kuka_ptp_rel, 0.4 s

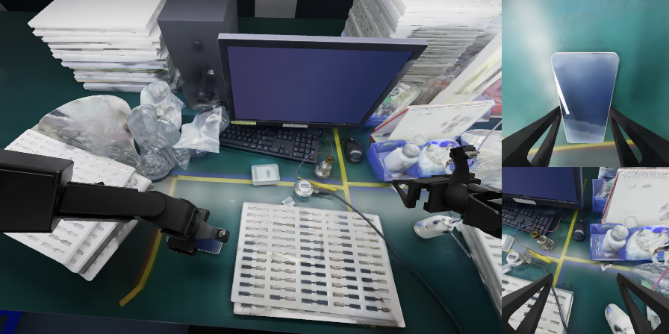R joints -29 81 81 -118 -83 -33 -3, 431 -382 156, 71 8 -70, 11 -99 0, 99. L joints 52 -42 -113 104 31 -17 -55, 337 182 15, -1 1 -100, -97 24 1, 69. Torso joints 31. Base. Camera 219 24 606, 50 0 -87, -1 -100 -1

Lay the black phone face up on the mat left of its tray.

R: GRIP(100.0)
L: PTP_REL {A1 -0.25, A2 0.47, A3 0.17, A4 -0.45, A5 -0.28, A6 -0.10, A7 -0.20}
L: GRIP(92.2)
SET_base({forward 0.0, left 0.0, turn_left 0.08})
